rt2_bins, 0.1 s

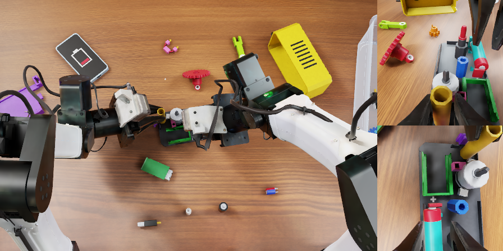R 293 -19 55, 8 53 -85, 97 15 19, 22. L 326 84 50, 27 -90 -35, -96 -29 0, 16. Camera 19 35 906, 31 -2 -95, -1 -100 1

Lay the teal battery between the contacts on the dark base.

0 128 126 125 114 132 126 210 128 128 128 128 128 128 255
